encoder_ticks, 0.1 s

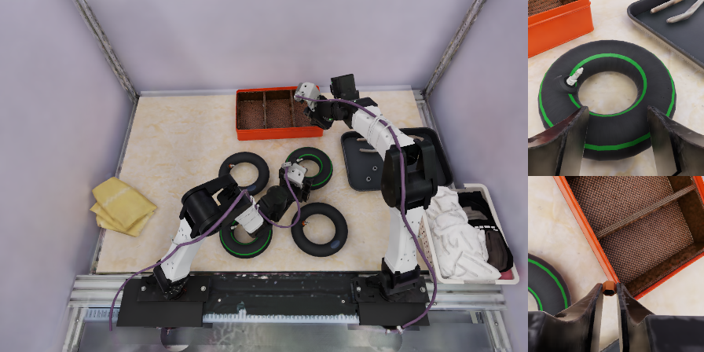R joints 16 119 98 -26 -25 -46, 515 -112 137, 48 58 -66, 87 -42 27, 13. L joints -56 126 48 74 -21 -2, 344 -80 62, 83 -56 -8, -56 -83 1, 56. Camera -160 10 979, 48 4 -88, 1 -100 -4
2228,3396,3166,1757,1762,1522,13,1414,3480,2589,2888,1807,2027,56

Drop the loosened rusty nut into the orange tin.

2210,3572,3378,1760,1765,1658,0,1418,3490,2583,2838,1808,2025,56
